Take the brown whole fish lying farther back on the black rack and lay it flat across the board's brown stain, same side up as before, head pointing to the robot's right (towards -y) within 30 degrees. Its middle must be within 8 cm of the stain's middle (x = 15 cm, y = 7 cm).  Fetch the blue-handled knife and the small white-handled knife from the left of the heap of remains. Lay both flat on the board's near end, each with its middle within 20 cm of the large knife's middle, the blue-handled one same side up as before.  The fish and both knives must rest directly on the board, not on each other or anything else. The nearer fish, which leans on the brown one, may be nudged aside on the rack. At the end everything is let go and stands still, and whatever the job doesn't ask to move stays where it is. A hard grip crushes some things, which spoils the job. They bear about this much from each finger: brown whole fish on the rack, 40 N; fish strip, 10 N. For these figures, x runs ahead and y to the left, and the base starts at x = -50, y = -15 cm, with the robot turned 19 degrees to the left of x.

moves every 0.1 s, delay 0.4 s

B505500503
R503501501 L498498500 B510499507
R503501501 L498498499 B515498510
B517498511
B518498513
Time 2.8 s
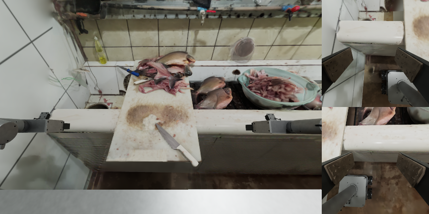C548 R607636340499584554600501499078e610624225 L384634341496583555600503502078e381624227 E500548

B518498513
B518498513
B518497513
B518497513
B518497514
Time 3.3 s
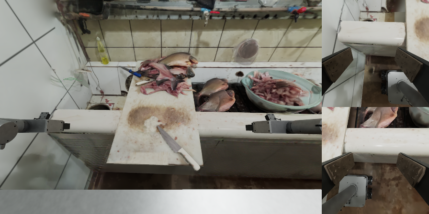C548 R612630337499584554600501500078e616618223 L389628338496583555600503503078e386618223 E500548

B518498514
B518498514
B518498513
B518497513
B518497513
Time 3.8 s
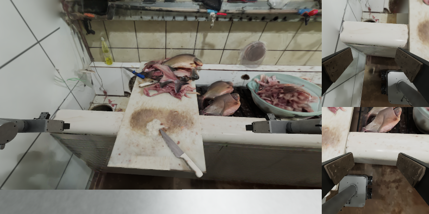C548 R605633341499584554600501500078e609621226 L382631341496583555600503503078e379621226 E500548

B518497513
B518497513
B518498514
B518498514
B518498514
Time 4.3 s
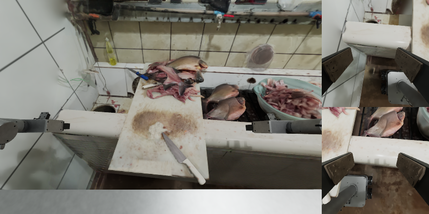C548 R609636341499584554600501500078e613624227 L386634342496583555600503503078e383624227 E500548

B518498514
B518498513
B518498513
B518498513
B518498513
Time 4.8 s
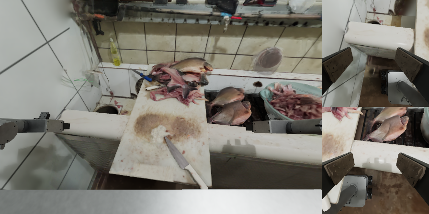C548 R611634342498584554600501501078e616622227 L388632338495583555600503505078e387622223 E500548

B519498513
B519498513
B519498513
B518498513
B518499514
